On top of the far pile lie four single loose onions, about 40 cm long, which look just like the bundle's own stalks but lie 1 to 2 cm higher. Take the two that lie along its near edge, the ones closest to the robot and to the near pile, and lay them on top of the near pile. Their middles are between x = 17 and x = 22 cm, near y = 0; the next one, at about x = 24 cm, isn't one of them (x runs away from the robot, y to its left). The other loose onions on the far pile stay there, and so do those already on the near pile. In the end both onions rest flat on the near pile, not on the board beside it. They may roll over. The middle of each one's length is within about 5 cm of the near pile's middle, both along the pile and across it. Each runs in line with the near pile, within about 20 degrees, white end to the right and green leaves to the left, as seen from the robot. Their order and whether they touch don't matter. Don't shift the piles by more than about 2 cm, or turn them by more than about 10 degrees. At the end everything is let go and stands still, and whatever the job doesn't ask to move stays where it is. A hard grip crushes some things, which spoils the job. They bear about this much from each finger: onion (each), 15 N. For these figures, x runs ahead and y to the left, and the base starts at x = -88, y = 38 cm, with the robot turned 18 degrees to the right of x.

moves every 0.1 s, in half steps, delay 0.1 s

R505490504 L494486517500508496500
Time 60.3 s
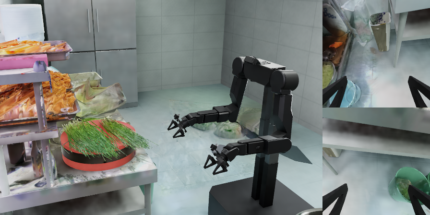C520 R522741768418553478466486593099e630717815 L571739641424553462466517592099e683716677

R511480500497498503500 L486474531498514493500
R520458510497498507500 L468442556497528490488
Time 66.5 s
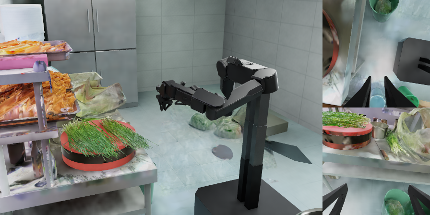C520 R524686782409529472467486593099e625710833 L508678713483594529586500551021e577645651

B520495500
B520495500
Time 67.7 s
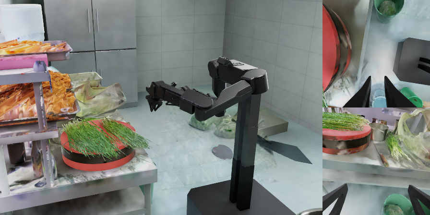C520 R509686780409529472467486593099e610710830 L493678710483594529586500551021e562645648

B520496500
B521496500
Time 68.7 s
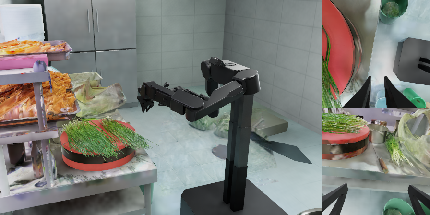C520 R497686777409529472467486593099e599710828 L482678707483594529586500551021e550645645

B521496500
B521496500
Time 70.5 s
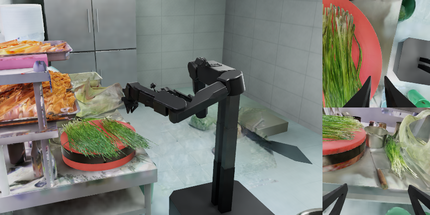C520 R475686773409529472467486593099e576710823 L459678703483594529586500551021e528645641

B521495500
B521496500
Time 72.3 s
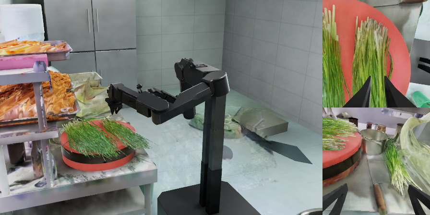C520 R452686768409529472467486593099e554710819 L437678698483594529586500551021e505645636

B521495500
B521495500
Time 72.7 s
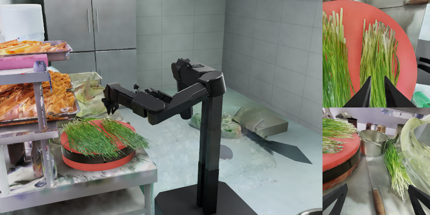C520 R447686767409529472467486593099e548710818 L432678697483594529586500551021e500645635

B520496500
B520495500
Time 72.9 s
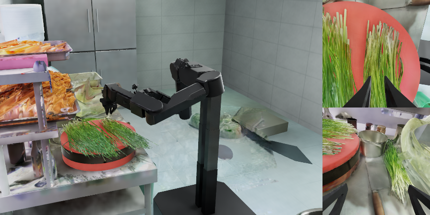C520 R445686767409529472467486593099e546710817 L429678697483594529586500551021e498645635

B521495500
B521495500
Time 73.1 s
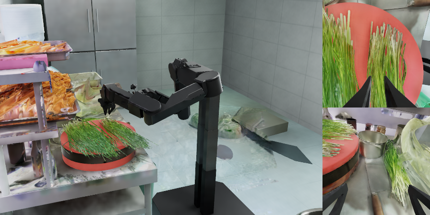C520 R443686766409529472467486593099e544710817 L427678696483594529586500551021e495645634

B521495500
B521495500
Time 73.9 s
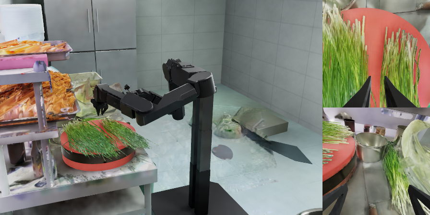C520 R433686764409529472467486593099e534710815 L417678694483594529586500551021e486645632

B516496500
B511497500
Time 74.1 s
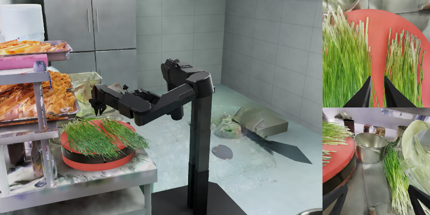C520 R430686764409529472467486593099e531710814 L415678694483594529586500551021e483645632

B506498500
hold
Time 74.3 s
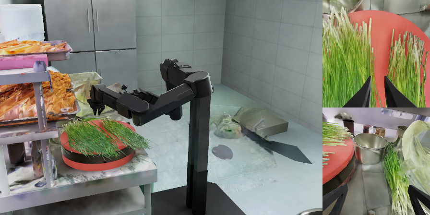C520 R429686763409529472467486593099e530710814 L413678694483594529586500551021e482645631

hold
hold
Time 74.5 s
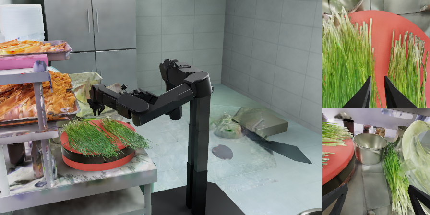C520 R428686763409529472467486593099e530710814 L413678694483594529586500551021e481645631

L486518508
L475538516
L468552522497500497500e476480536
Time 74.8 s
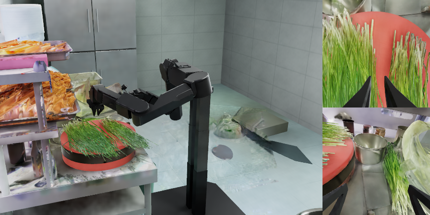C520 R428686763409529472467486593099e530710814 L411679693481594529586501551021e481645632

L472556530498504495500e473474543
L482544513495502496500
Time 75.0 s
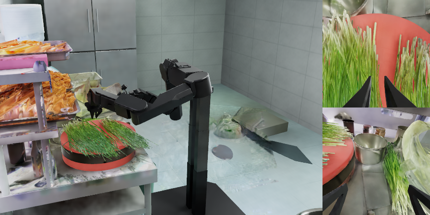C520 R428686763409529472467486593099e530710814 L408685696483594530587500550021e479644635

L489532502
L498530499
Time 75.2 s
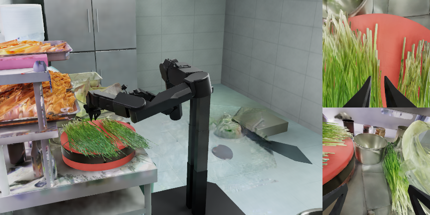C520 R428686763409529472467486593099e530710814 L406687697483594530587500550021e477642638

L505534504e497494503
L508532507e497492503
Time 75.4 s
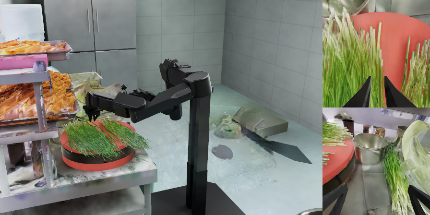C520 R428686763409529472467486593099e530710814 L405688696482594529586501551021e477642638

L506522496
L499502497497500501485
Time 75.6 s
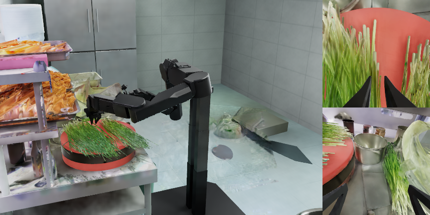C520 R428686763409529472467486593099e530710814 L407693698484594529587499549021e477642639

L499498497497500501485
L499500497497500501495
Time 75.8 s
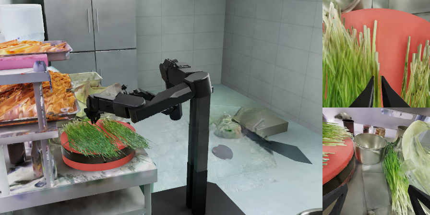C520 R428686763409529472467486593099e530710814 L406693698484594530587499550008e477642639

hold
hold
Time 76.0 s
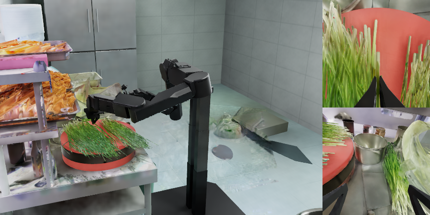C520 R428686763409529472467486593099e530710814 L406693698484594529587500550004e477642639

hold
L500486500
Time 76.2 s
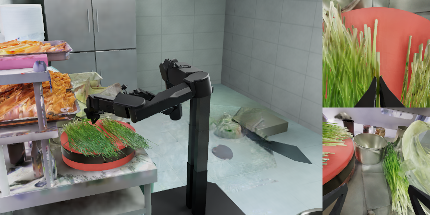C520 R428686763409529472467486593099e530710814 L406693697484594529587500550004e477642639

L501474503
L504456506
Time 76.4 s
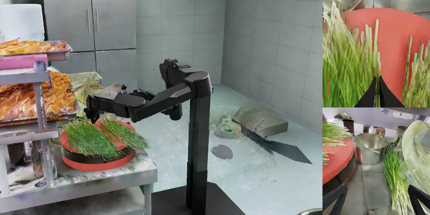C520 R428686763409529472467486593099e530710814 L406693697483594528587500550004e477641639

L510446514e499460491
L516448519e502458490
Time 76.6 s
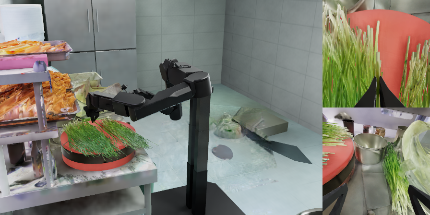C520 R428686763409529472467486593099e530710814 L406688698484595528586499551004e477638638

L519458507
L518484505
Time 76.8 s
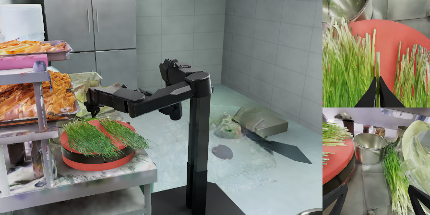C520 R428686763409529472467486593099e530710814 L407682700482594528586501551004e476635638

L512500502
L506502500
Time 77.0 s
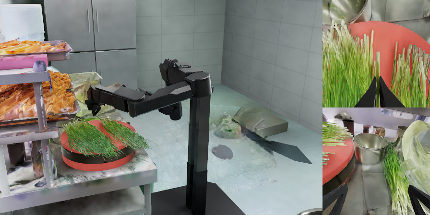C520 R428686763409529472467486593099e530710814 L408681700482594528586501550004e477634637

L506502500
L506502500
L505502498
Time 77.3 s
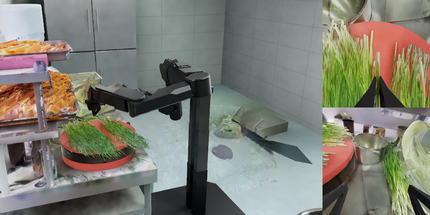C520 R428686763409529472467486593099e530710814 L408681700482594529587501550004e477634637

L503504497
hold
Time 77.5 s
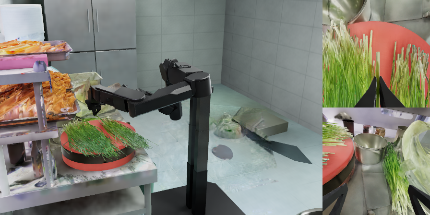C520 R428686763409529472467486593099e530710814 L408681700482594529587501550004e477634637

hold
hold
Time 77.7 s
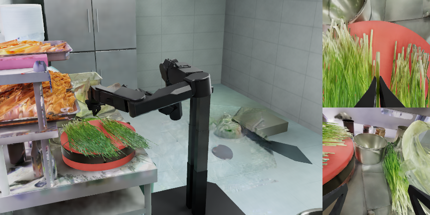C520 R428686763409529472467486593099e530710814 L408681700482594529587501550004e477634637

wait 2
L524498509503494499500
L549496517503488499500
L580494531503488499500
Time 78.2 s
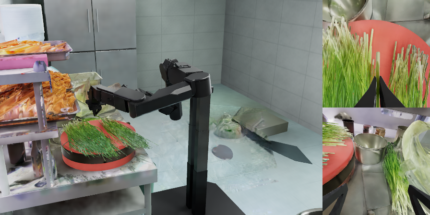C520 R428686763409529472467486593099e530710814 L410681700482594528584500555004e478634635

L595492543502486501500e520496465
L582502544503494503500e513488477
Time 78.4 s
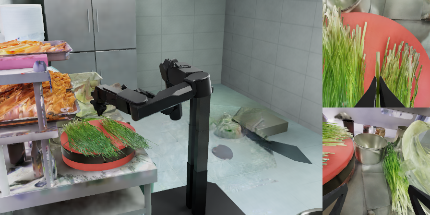C520 R428686763409529472467486593099e530710814 L417681702481594527578498562004e480636631

L560516527497502503500
L524522511
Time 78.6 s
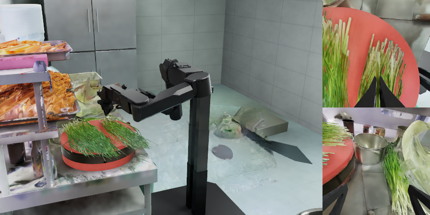C520 R428686763409529472467486593099e530710814 L425683706480594527577498564004e481636629

L507528505
L501532498e499498502
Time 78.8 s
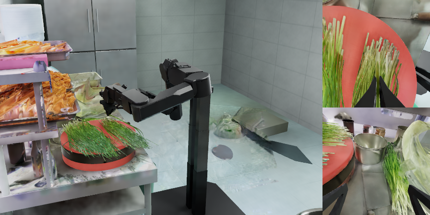C520 R428686763409529472467486593099e530710814 L427684707479594527577499563004e482636629

L501528498e497490501
L495510492497500501513
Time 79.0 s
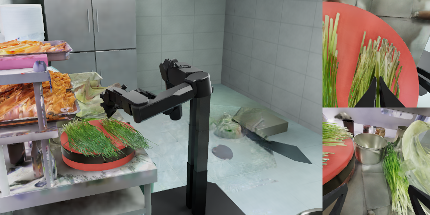C520 R428686763409529472467486593099e530710814 L428688708480594527578498563004e482637629

L488490493499500504513
L488486493499498504508
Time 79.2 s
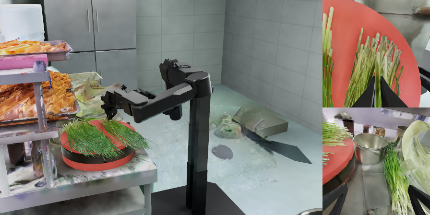C520 R428686763409529472467486593099e530710814 L429690707481594527578498563012e481637629

L488488493
L489490496
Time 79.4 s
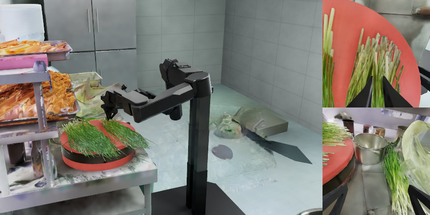C520 R428686763409529472467486593099e530710814 L429690707481594527578498563016e481637629

L489490494
L493492497
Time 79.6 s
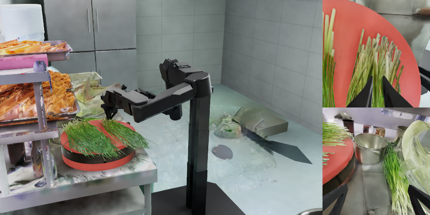C520 R428686763409529472467486593099e530710814 L428689707480594527578499563016e481636629

L494496498
L494498498
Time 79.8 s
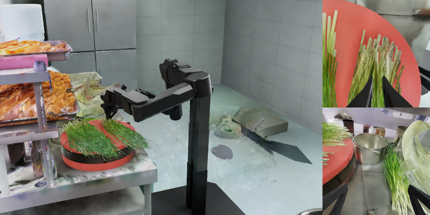C520 R428686763409529472467486593099e530710814 L428689707480594527578499563016e481636629

L496498499
L496498499
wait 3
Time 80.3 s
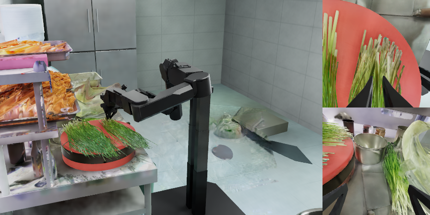C520 R428686763409529472467486593099e530710814 L428689707480594527578499563016e481636629

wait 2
L500476500
L500452500
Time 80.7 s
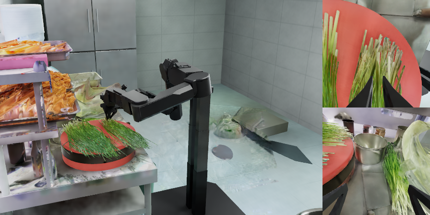C520 R428686763409529472467486593099e530710814 L427688707480594526578499563016e481635629

L492440482501504503500
L486440465503508503500
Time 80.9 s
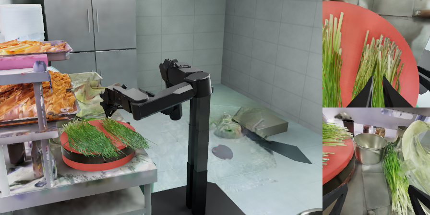C520 R428686763409529472467486593099e530710814 L427684706480594526578499562016e482633629

L471472418500510500500e528462461
L457498387500510500500e531472458
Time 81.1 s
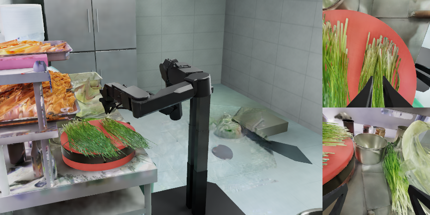C520 R428686763409529472467486593099e530710814 L426678703481594529582499557016e483629626

L448514367497506501500
L453520371498508499500
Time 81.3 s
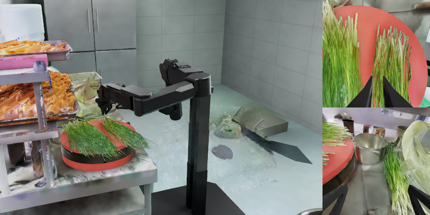C520 R428686763409529472467486593099e530710814 L422678692482594530586500552016e486626623

L460520393499506497500
L462516409498502499500
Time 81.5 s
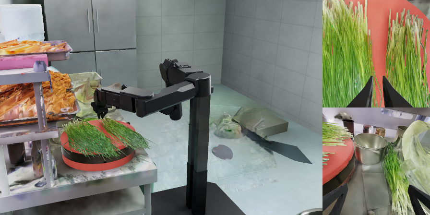C520 R428686763409529472467486593099e530710814 L419679682484594531588500547016e488626620

L472518427
L477522438
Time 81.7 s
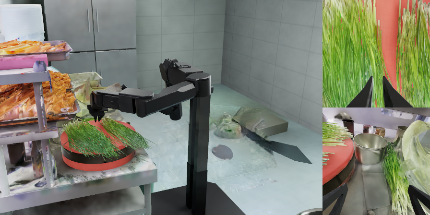C520 R428686763409529472467486593099e530710814 L416680674484594531589500545016e488626620

L485522454
L490524464
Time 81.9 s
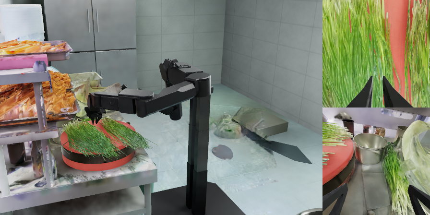C520 R428686763409529472467486593099e530710814 L413681669483594531589501545016e488626620

L496520481
L503518493
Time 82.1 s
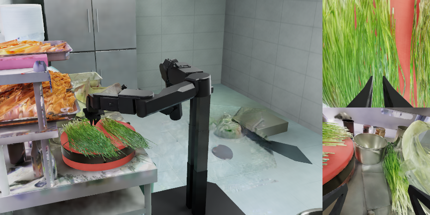C520 R428686763409529472467486593099e530710814 L412682666483594530589501546016e488626620

L506516500
L507516503
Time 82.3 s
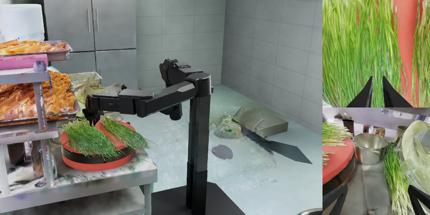C520 R428686763409529472467486593099e530710814 L412682665483594530588501547016e488626620

L507516503
L507516503
L506514502
L506510502
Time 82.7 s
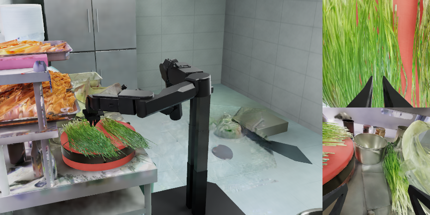C520 R428686763409529472467486593099e530710814 L412683665483594530588501547016e488627620

hold
hold
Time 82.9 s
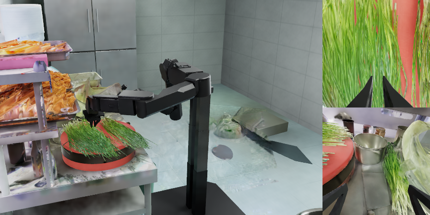C520 R428686763409529472467486593099e530710814 L412684665484594530588500547016e488627620

hold
L504504500
L508506497499502497500
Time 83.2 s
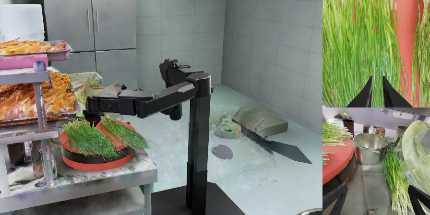C520 R428686763409529472467486593099e530710814 L412684665484594530588500547016e488627620

L507516498
L504524501
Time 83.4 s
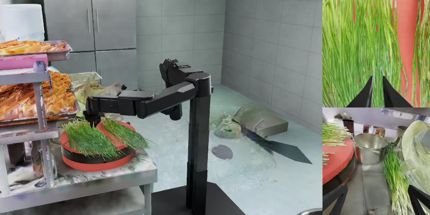C520 R428686763409529472467486593099e530710814 L413684665484594530589500546016e488627620

L502528501
L501524503
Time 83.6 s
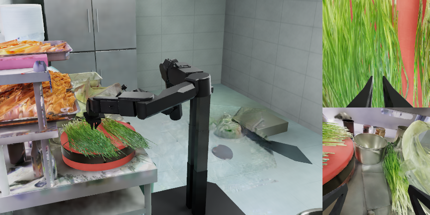C520 R428686763409529472467486593099e530710814 L413687665485594530589500546016e488629620

L499514502
L497508501
